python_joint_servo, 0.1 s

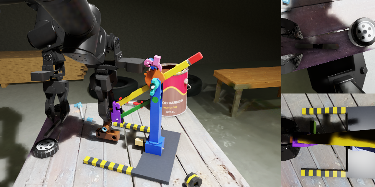R joints 73 -169 -58 -97 163 -16 -56, 422 26 101, 3 1 -100, -46 -89 -2, 12. L joints 76 114 39 -144 28 45 -25, 218 186 16, -7 -25 -97, -96 27 0, 31. Camera 424 -588 467, 16 90 -41, 99 -17 0
right.servo_j([1.271, -2.946, -1.013, -1.700, 2.841, -0.273, -0.977])
right.gripper.move(0.012)
left.servo_j([1.330, 1.989, 0.686, -2.513, 0.496, 0.792, -0.435])
left.gripper.move(0.031)

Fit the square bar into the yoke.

right.gripper.move(0.000)
left.servo_j([1.333, 1.989, 0.689, -2.511, 0.498, 0.792, -0.434])
left.gripper.move(0.026)
